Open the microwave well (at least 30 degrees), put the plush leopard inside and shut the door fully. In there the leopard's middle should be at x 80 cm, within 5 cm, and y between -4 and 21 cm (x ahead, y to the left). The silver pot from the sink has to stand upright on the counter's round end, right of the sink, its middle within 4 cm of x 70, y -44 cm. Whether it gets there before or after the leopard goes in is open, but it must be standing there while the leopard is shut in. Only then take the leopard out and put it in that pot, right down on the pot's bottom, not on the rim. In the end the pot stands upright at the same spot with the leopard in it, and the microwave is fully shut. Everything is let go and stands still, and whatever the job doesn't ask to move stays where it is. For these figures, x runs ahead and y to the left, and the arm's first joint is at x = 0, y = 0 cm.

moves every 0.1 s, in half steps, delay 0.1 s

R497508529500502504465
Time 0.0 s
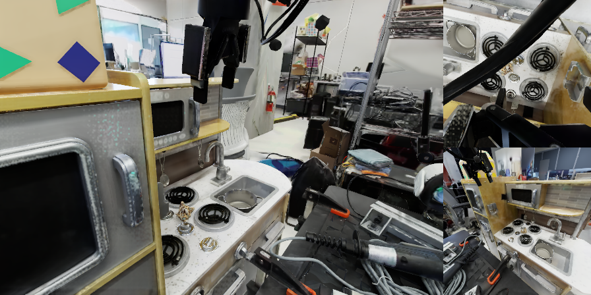C521 R497517343494597523452517414085e601407285

R493516557499504509465
R490522580500506511468
R490528595498506512478
R486530601500506511488
R483528598500504511500
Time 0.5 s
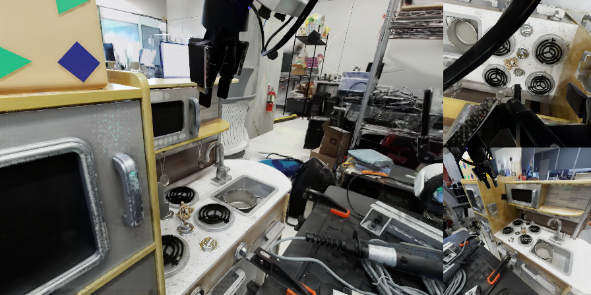C521 R496520352490597522447514416052e599407288

R481528599501504513500
R481528599501504513500
R482526596501504513500
R483528598500504511500
R481528599499504513500
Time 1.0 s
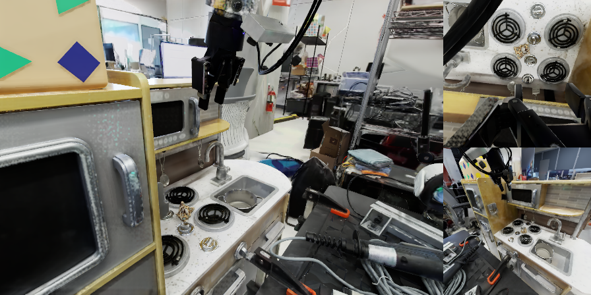C521 R495524368484596523442510419051e593408297

R480526597499502513500
R480528597499504513500
R481528599499504513500
R479528595499504513500
R473526596498504512500
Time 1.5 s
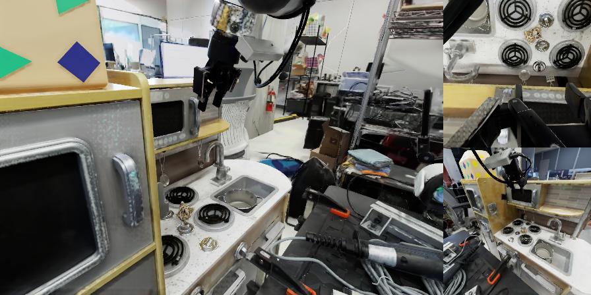C521 R493529387477594524438505422051e587412307

R470524595500502511500
R466522590499502509500
R472518568500500506500
R469514556
R468508548
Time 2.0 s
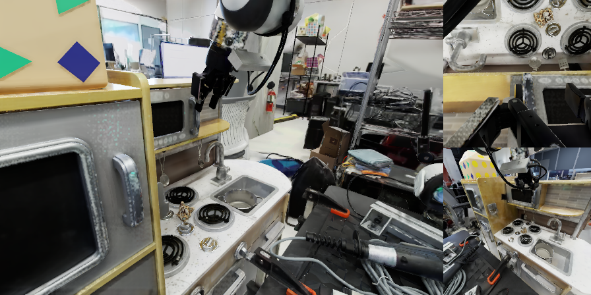C521 R489533401473593524435501424051e581417317

R468506544
R473504539
R482506534
R486506528
R489506524
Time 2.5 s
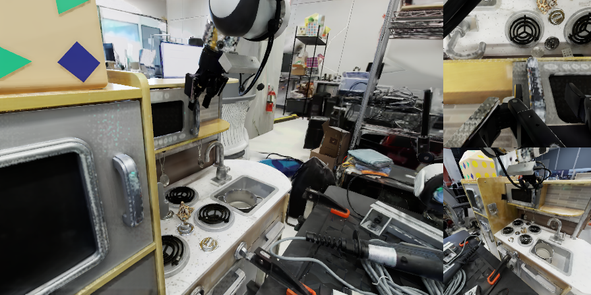C521 R484533407471592525435500424051e578421321

R492506523
R494506522
R495506519
R499506513
R502506510
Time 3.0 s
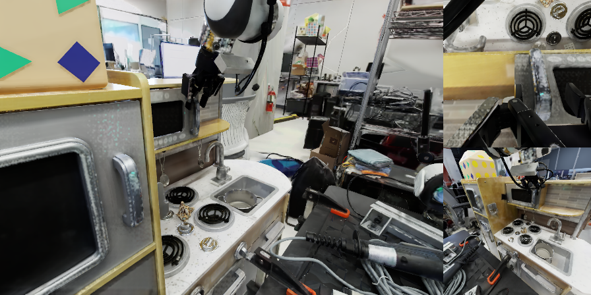C521 R481533411470592526435500424051e577423324

R504506505
R506504504
R508504503
R508504503
R505502502
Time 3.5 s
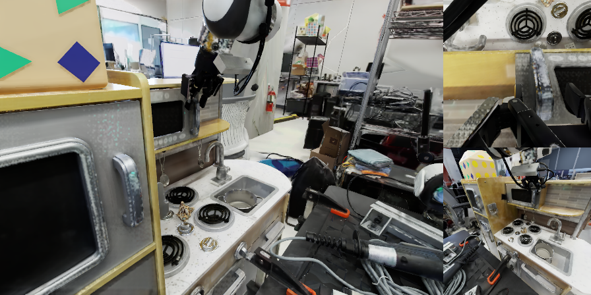C521 R481534411471592525435500424051e576423324

hold
hold
hold
hold
hold
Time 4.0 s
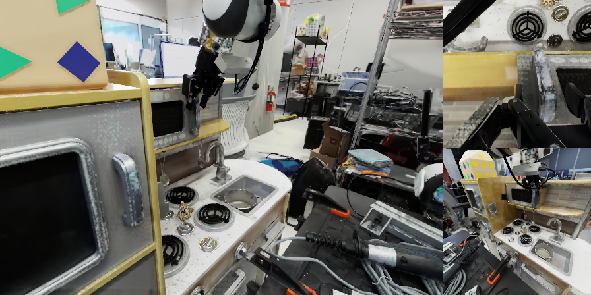C521 R482534412472593524436501423051e576423324

R500500500499500503460
R500500500501500502460
R500500500501500502460
R500500500500500500462
R500500500500500500472
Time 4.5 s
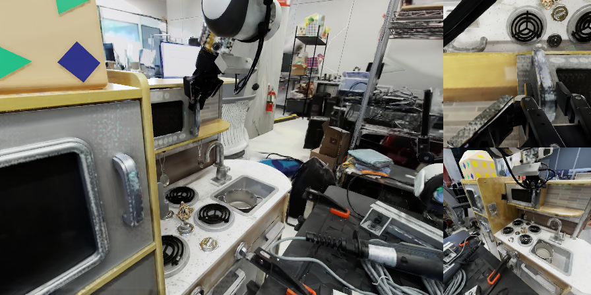C521 R481534411472593524436500423024e576423324

R501500502500500500481
R503500503500500500482
R503500503500500500482
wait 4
R510500492500506500490
R518500480500512500490
R536500457500524500490
R554500432500536500490
R558500426503538501490
R562500411503542501490
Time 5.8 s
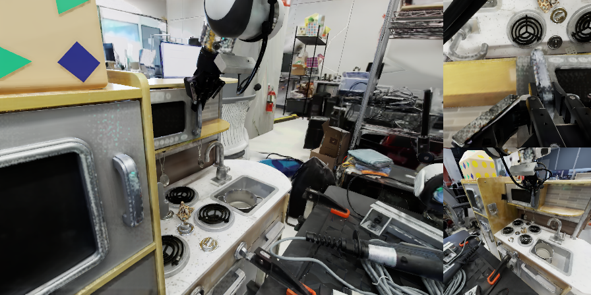C521 R484534408474593525430500428019e577422322

R562500400501544502490
R556500405501540502490
R553500398502540504490
R550500390502540504490
R542500398502536504490
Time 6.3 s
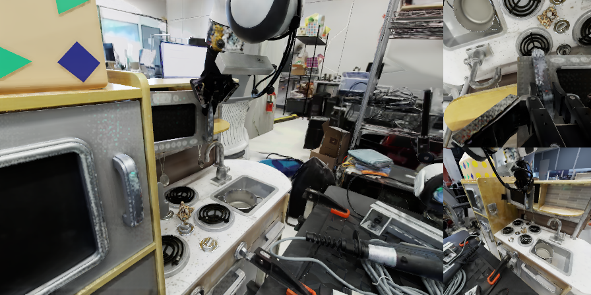C521 R493534396482593532416502447019e580416312

R536500389500538504490
R533500382500540504490
R527498389500538504490
R522498382500538504490
R517498380500540504490
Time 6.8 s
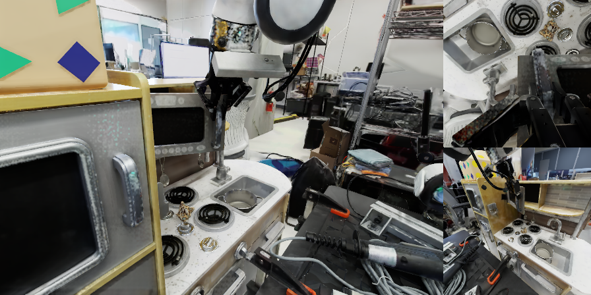C521 R499534382489593536406502467019e586412304

R512498389500536504490
R505498383500538504490
R500498381500538504490
R495498389500534504490
R488498388502536506490
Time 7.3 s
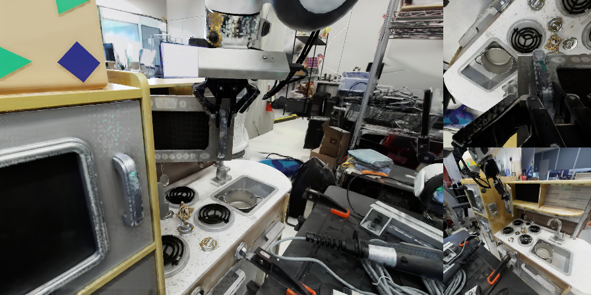C521 R502534366499593537401502490019e590409298

R483498392502534506490
R481498397502532506490
R482498421502522506490
R480498430500520506490
R479498439500518506490
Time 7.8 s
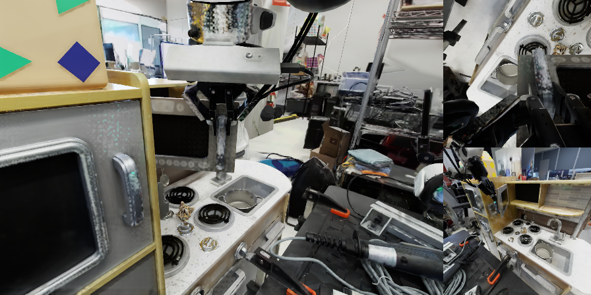C521 R501534352506593538400503509019e590409295

R477498440500518506490
R479498444500516504490
R479498450500514504490
R480498456500514504490
R481498460502512504490
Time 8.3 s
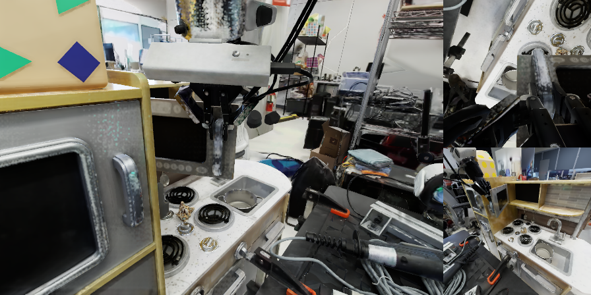C521 R500534345508593537401502517019e590409294

R481498460502512504490
R481498460502512504490
R482498466501510502490
R484498472501508502490
R486498478501506502490
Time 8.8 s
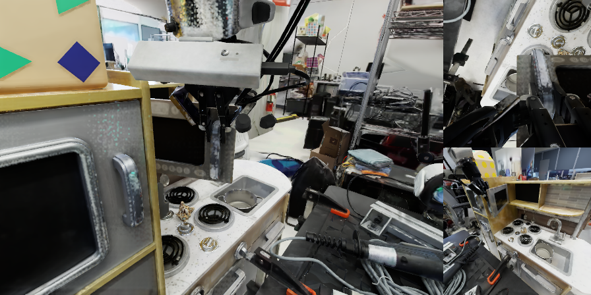C521 R499534342509593537402501522019e589409293

R487498479
R486498482
R486498482
R487498484
R489498489
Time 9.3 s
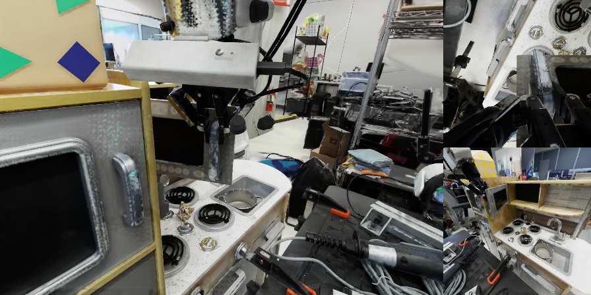C521 R498534340510593537403501524019e589409293

R491498493
R493498499
R494498500
R494498500
R494498500
R493492499499496503540
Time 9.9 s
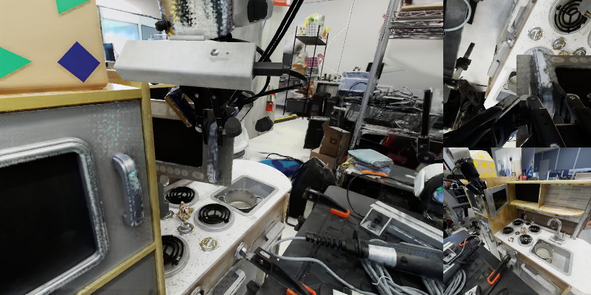C521 R498534339511592537403501525019e588409293

R493486499499496503540
R497448493493484503540
R509414490486470502540
R525394498481460501540
R540384507481454501538
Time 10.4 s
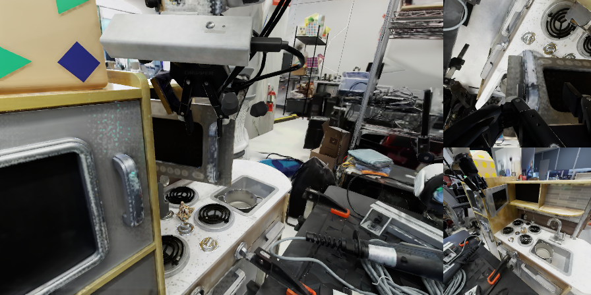C521 R493528337506594534401500517050e591408292

R552410530483450501529
R560444544485448500521
R563478558485446500512
R560500561485446500500
R553508565486444504500
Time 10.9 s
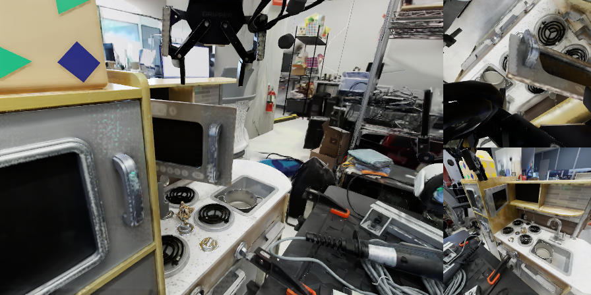C521 R496513343496597524401500486085e603406290

R549508564487444505500
R548506562487444505500
R547504561487444505500
R544502559487444505500
R539498562488444507500
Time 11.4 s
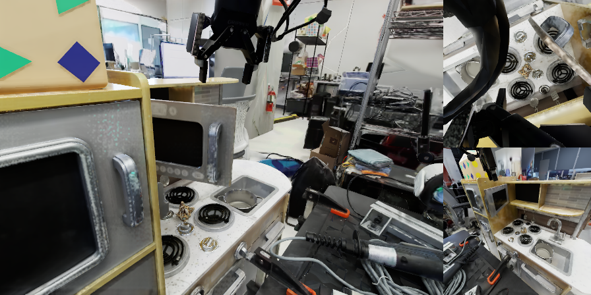C521 R502513356489599512412496453085e606407293

R533498564488444507500
R531500565487444505500
R528520566490446506500
R523536566492446506500
R518560564495450509500
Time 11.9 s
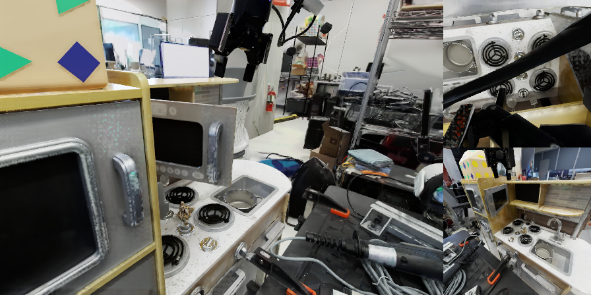C521 R506513367481598500433487427085e605407296

R513578562498454512500
R510574554502464510500
R506580556505468513500
R503584555506470515500
R504590557508470518500
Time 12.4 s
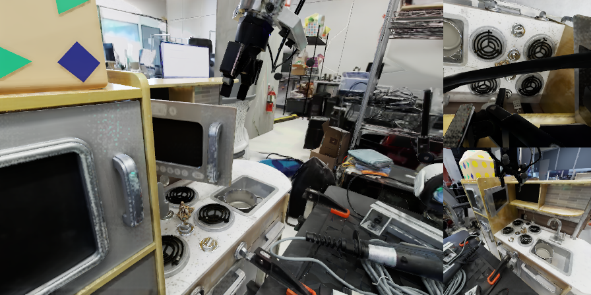C521 R506524375475596492455481413085e595409301

R511570552509480511500
R514574555509480511500
R513576557510478513500
R512584560510474518500
R516568554509480511500
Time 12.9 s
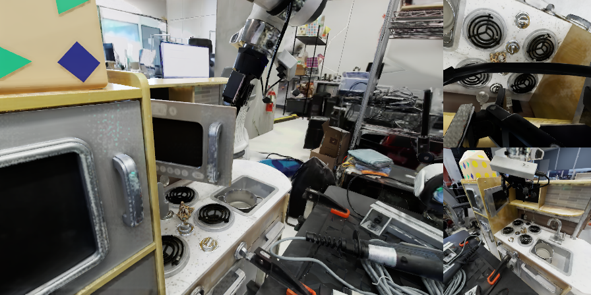C521 R504537380467594488472478406085e583413306

R516574554509480511500
R512576554508478514500
R509586557508474518500
R514568548507482512500
R510574546505480513500
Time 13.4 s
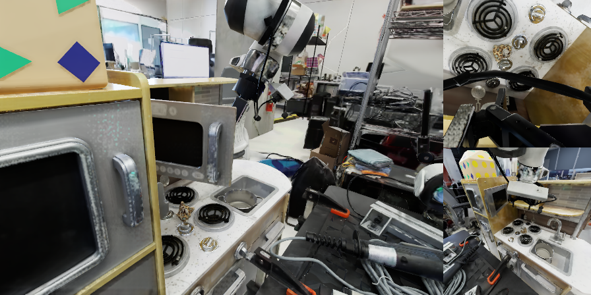C521 R503551387459590487488480403085e573420314

R504576540504476516500
R499578539504474520500
R495586539503472523500
R488592540502472525500
R487586536501474523500
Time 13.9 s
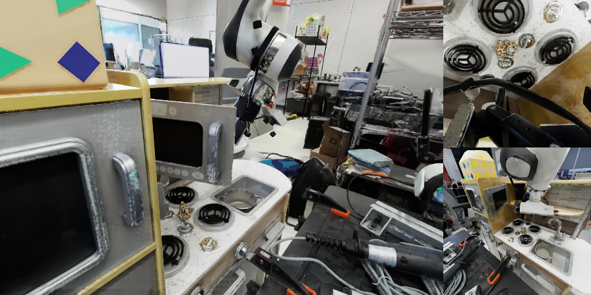C521 R500564392452586482506482402085e566429324

R478586531502474525500
R470584528503474527500
R471576523503476527500
R468578522503476527500
R468582522503476529500
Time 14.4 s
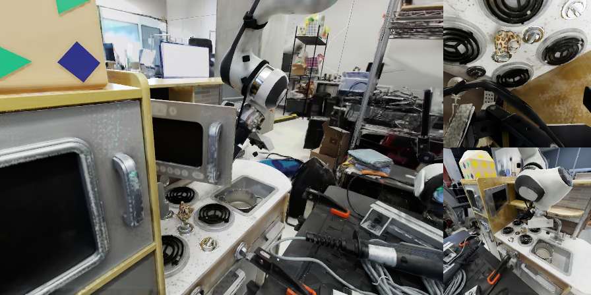C521 R492579393443578472525485405085e562443336

R471578523503478527500
R471582523502478530500
R471580523502478530500
R471576525501480528500
R484558524502486521500
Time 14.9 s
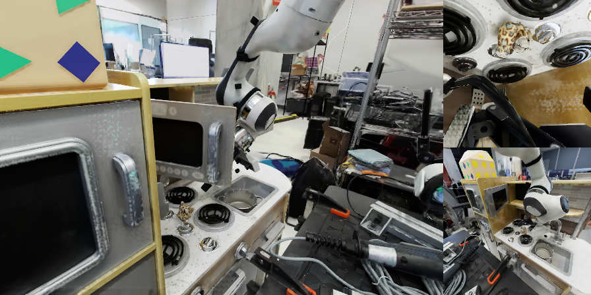C521 R483592393436567463542490410085e560459345

R489550524502488516500
R494542522502488516500
R495536519502490514500
R501534519501490513500
R508534518502492510500
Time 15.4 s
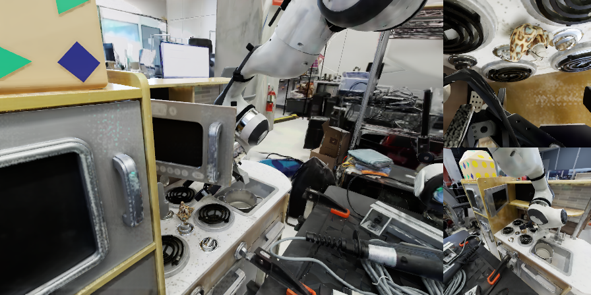C521 R476600394432560458550495414085e560473350

R511530517501492508500
R515528515502492506500
R516526513502492506500
R516524513502492506500
R520522511502494504500
